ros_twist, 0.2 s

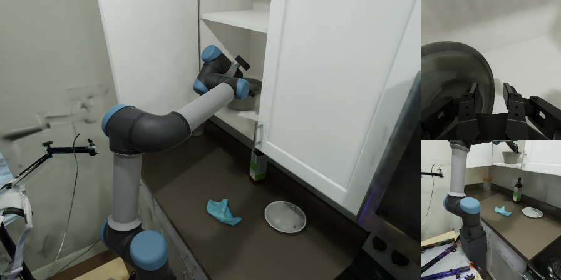R 676 281 583, 71 -12 -69, -29 -95 -13, 36. Camera -162 -565 1054, 50 69 -53, 81 -58 0

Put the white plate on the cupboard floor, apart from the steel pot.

twist: {linear: {x: -0.054, y: 0.010, z: 0.074}, angular: {x: 0.00, y: 0.00, z: 0.00}}
gripper: {position: 0.036}
